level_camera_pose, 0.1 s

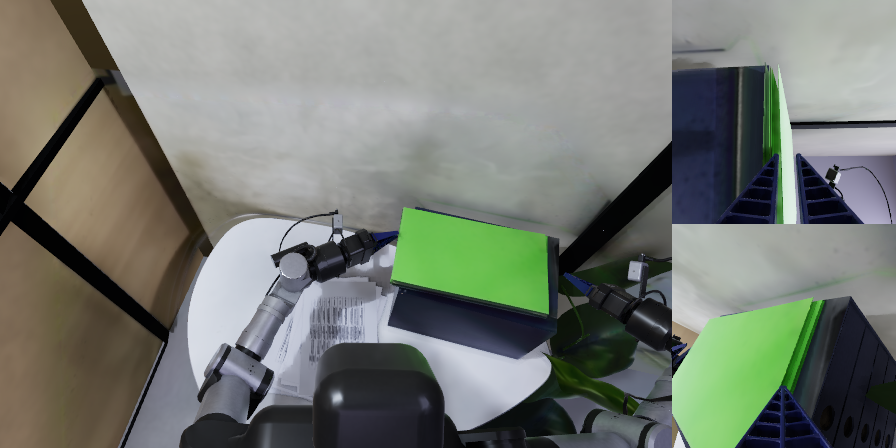R 547 1001 428, -52 35 78, 74 63 22, 0. L 143 1026 553, 88 5 47, 6 -100 -1, 16. Camera 1306, -1 87 50, 100 1 0
R637750357448535578574563522000 L536757388588505547506400499016

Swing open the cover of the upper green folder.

L537757388588505547507400499016
